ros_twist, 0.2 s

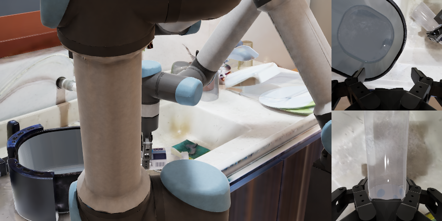R 480 10 -57, 3 4 -100, 82 -58 0, 61. L 362 215 195, 0 1 -100, 9 -100 -1, 85. Camera -449 796 636, 67 -63 -40, -69 -73 0

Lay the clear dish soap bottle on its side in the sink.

right_twist: {linear: {x: -0.001, y: -0.003, z: -0.029}, angular: {x: 0.00, y: 0.00, z: 0.00}}
right_gripper: {position: 0.022}
left_twist: {linear: {x: 0.000, y: 0.000, z: 0.000}, angular: {x: 0.00, y: 0.00, z: 0.00}}
left_gripper: {position: 0.085}
